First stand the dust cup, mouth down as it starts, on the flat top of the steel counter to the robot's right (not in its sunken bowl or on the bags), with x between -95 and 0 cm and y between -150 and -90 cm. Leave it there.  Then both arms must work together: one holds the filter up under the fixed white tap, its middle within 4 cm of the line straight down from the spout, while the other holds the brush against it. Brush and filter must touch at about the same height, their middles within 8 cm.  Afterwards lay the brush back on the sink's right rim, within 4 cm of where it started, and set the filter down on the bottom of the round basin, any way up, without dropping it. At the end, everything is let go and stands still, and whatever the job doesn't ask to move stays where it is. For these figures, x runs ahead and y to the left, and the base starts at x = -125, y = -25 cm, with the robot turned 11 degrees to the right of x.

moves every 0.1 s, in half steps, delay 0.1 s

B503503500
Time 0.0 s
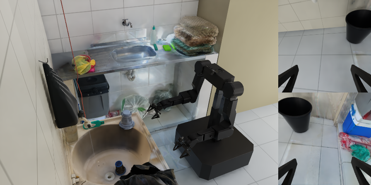C535 R528883706421557477461484591099e633855757 L576876578426552458460516590099e687855619

B507507499
B511510498
B513513498
B515514498
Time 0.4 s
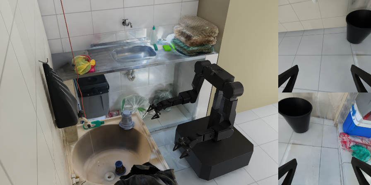C535 R527883705421557477461484591099e632855755 L576876576426552458460516590099e686855617

B515514498
B515514498
B515514498
B515514498
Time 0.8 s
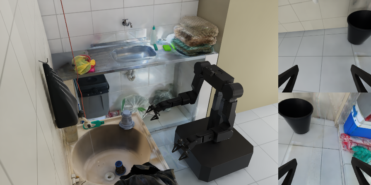C535 R525883701421557477461484591099e630855751 L573876572426552458461516591099e684855613

B515515497
B515515497
B515515498
B515515498
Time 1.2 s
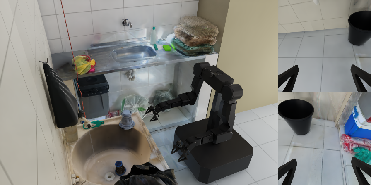C535 R523883697421557477462484591099e628855747 L570876568426552459461516591099e681855608

B515514497
B515514497
B515514497
B514514498
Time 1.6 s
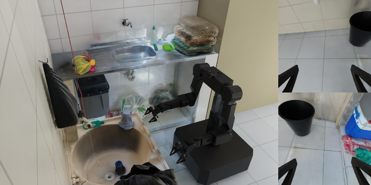C535 R521883693421557478462484591099e626855743 L568876564425552459462516591099e679855604

B514515498
B514515498
B515515498
B515514497
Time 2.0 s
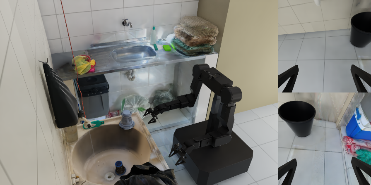C535 R519883690421557478463484591099e624855738 L565876560425552459462516591099e676855600

B515514497
B515514497
B515514497
B515515498
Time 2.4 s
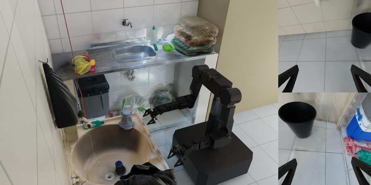C535 R517883686421557478463484591099e623855734 L562876557425552460462516591099e674855595

B515515498
B515515498
B515515498
B515514498
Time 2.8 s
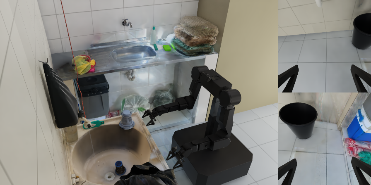C535 R514883682421557479463484592099e621855730 L560876552425552460463516591099e671855591

B515514497
B515514497
B515514497
B515514498
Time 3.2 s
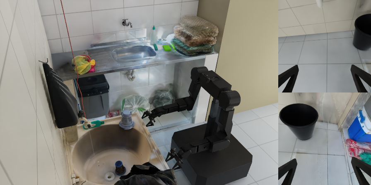C535 R512883679421557479464484592099e619855726 L557876549425552460463516592099e669855586

B515515498
B515515498
B515515497
B515515497
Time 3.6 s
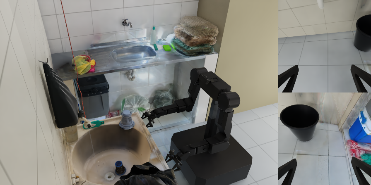C535 R510883675421557479464484592099e617855722 L554876545424552461464516592099e666855582

B515514498
B514514498
B514514498
B514514497
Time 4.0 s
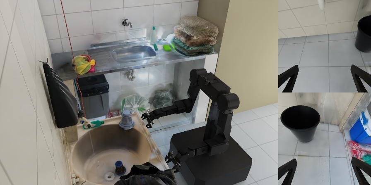C535 R508883671421557480465484592099e615855717 L551876541424552461464516592099e663855577

B515514497
B515514497
B515515498
B515515498
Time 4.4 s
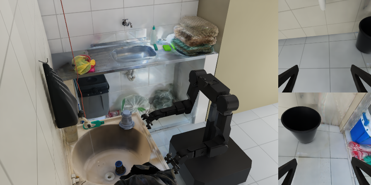C535 R506883668420557480465484592099e613855713 L548876537424552462465516592099e661855573

B515515498
B515515498
B515514497
B515514497
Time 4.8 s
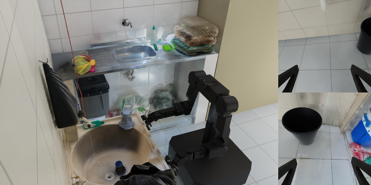C535 R503883664420557481466484592099e611855709 L546876533424552462465516592099e658855569

B515514497
B515514497
B515515498
B515515498
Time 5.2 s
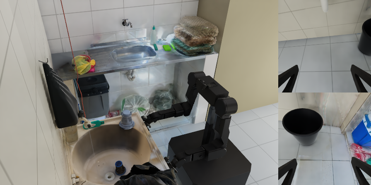C535 R501883661420557481466484593099e609855706 L543876530424552462465516592099e656855565

B515515498
B515515498
B511511498
B507507499
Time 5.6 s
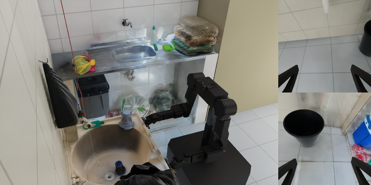C535 R499883656420557481466484593099e607855701 L540876525424552463466516593099e653855560

B504504499
hold
hold
hold
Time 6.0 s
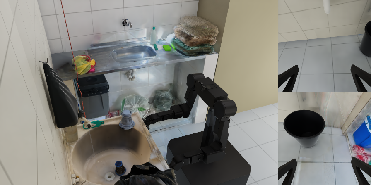C535 R498883655420557481467484593099e606855700 L539876524423552463466516593099e652855558

hold
R515454492496492501500 L515454507503504503500
R531408483491486501500 L528412516504508506500
R534366486490484509500 L536370512502510513500
R534364493490484511500 L540370505502508513500
R537368491490484509500 L540370507500508513500
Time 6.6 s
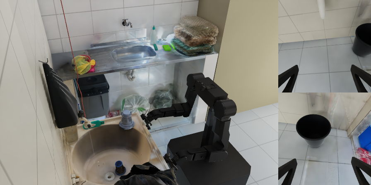C535 R503871651423558472459489590099e608855702 L542864528421553470471511595099e655855557

R539372490491484508500 L537372515501510511500
R540370488490484509500 L540372513501510511500
R537370489492484510500 L539372511500508513500
R534366486492484510500 L533370507498506512500
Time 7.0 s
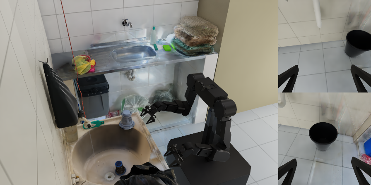C535 R513847647428555458447496585099e607853706 L551840532416550478477504597099e659853553

R529358482491486514500 L528370510500506513500
R526354479490488516500 L520360505497504516500
R531362477490488511500 L518362504497504514500
R530364474492488512500 L515366505497504514500
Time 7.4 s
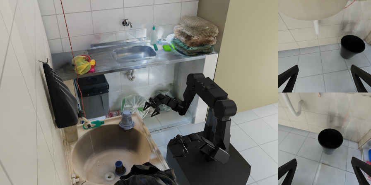C535 R520824643432551448439500579099e598852706 L556818535414548483482501598099e654850546

R530362468491490514500e398464491 L513364500496500513500e439450418
R534366461492490512500e384454488 L508366501496500513500e433434405
R539372458497486514500 L503368503490502511500
R536370455494488513500 L498372506494500511500
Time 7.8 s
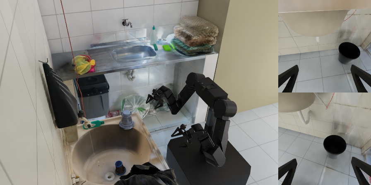C535 R526800637434546441435504576099e578842704 L558793534411542483480498598099e642839530

R538378458504490514500e307270597 L499376504489500507500e491304328
R537380460509490518500e323226569 L501374498485500506500e494290356
R541384455506490515500 L497378501488500504500
R541388453502490511500 L495380503492498506500
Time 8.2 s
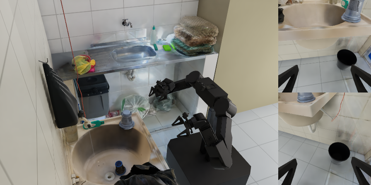C535 R531776629434541437433504574099e546802715 L558769534409537482480498598099e638806503

R539390452502490511500 L494380498494498506500
R536386455501494511500e474296458 L494380487494494506500
R538386451501492511500e491320451 L494380487497492508500e501360485
R534382448498492512500 L493382489498494506500e504370495
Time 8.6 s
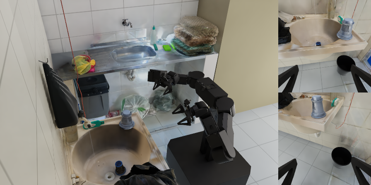C535 R539755621436539434429501570099e536761708 L557745536407532482481500598099e634776496

R527386452496496507500 L495378484496492507500
R526384448495498503500e520384452 L493378483500492506500
R527372452494498506500e527388456 L489380490500494506500e499400515
R521396463494498506500 L491424497499496504500
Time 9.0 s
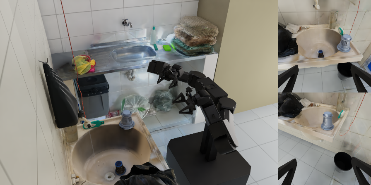C535 R545738612438538431426500567099e537739700 L556725534407529478478500597099e634757496

R512432477495500503500 L495472496
R508460484 L492508499
R510464484497498501500 L494506500e521478501
R511468487e520462503 L494506500e527472501
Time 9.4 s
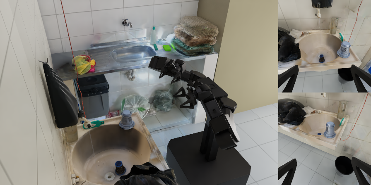C535 R547724607437534430426500567099e540728695 L556714534406525477476500597099e634748497

R508474490e522460510 L505496491
R504466499497502508500 L506494494
R499478497
R497484495 Le531470502
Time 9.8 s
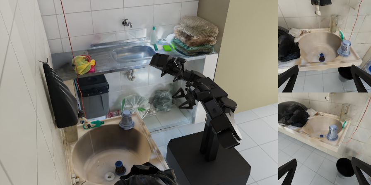C535 R550719605438533428424500565099e544723696 L555716534407528477476501597099e637745497

R502478494e520470509 Le537466504
R504482495e521468511 L506498494
R501480503496504505500 L501502504
R495492503 L497502508
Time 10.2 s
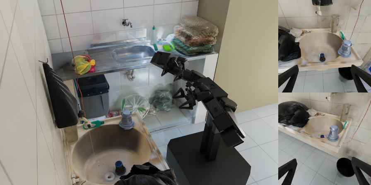C535 R551717604439534428423499564099e546719696 L555716533407528476475501597099e641742498

R495498503 L499500504
R497498503 L497504503
R497496503
R497496503
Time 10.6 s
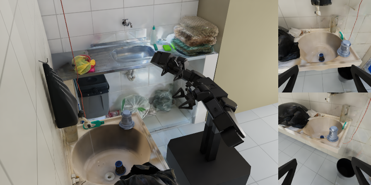C535 R550716604438533428424500565099e546719696 L555716534407527477476500597099e641742498

R497496503
R497496503
R499496502
hold
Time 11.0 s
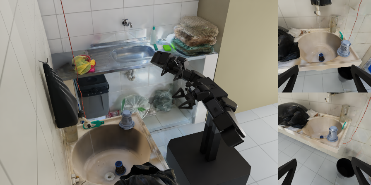C535 R550716604438532429424500565099e546719696 L555716534407528477476501597099e641741498

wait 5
B505502500
B510502500
B515503500
B518503500
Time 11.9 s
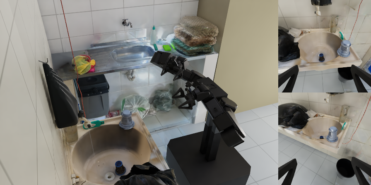C535 R549716604438532429425500566099e545719696 L554716533407527477476500597099e640741497

B519503500
B520503500
B520504500
B520504500
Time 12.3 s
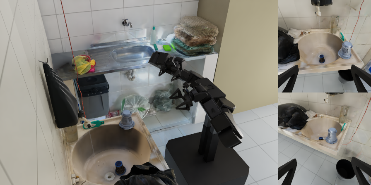C535 R545716602438532429425500566099e541719694 L550716531407527477476500597099e636741495

B520504500
B520504500
B520503500
B520503500
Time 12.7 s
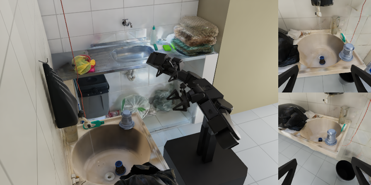C535 R541716599438532429425500566099e537719692 L545716529407527477476500597099e632741493

B520503500
B519503500
B519504500
B519504500
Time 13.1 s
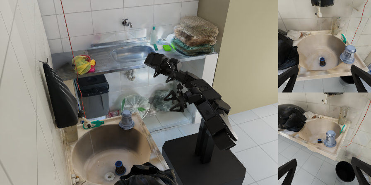C535 R536716597438532429425500566099e532719690 L541716527407527477476500597099e627741491

B520504500
B520503500
B520503500
B520503500
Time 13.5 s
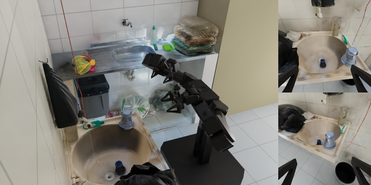C535 R532716596438532429425500566099e528719688 L537716525407527477476500597099e623741489

B520503500
B520504500
B520504500
B520504500
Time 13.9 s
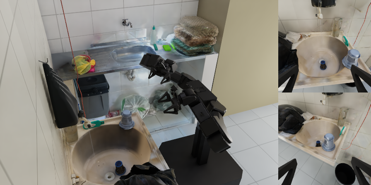C535 R527716593438532429425500566099e523719686 L532716523407527477476500597099e618741487

B520504500
B519503500
B519503500
B519503500
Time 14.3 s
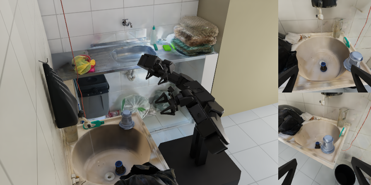C535 R523716591438532429425500566099e519719684 L528716521407527477476500597099e614741485

B520503500
B520504500
B520504500
B520504500
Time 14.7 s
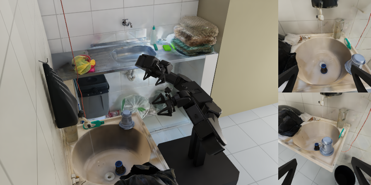C535 R518716589438532429425500566099e515719681 L523716519407527477476500597099e609741483

B520503500
B520503500
B520503500
B520503500
